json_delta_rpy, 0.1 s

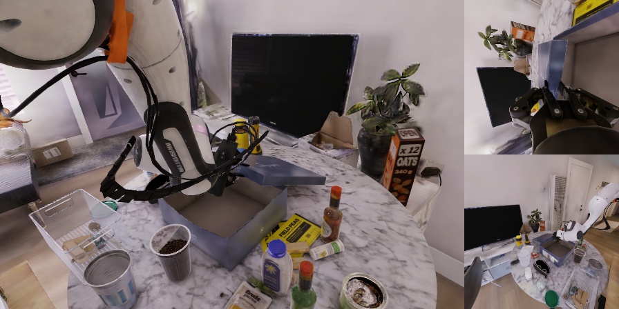R 687 9 157, 84 -20 -50, -51 4 -86, 31. Camera 160 -420 578, 66 59 -47, 64 -77 -7

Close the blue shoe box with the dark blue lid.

{"arm": {"position": {"x": 0.0, "y": -0.2, "z": 2.7}, "grip": 0.00}}
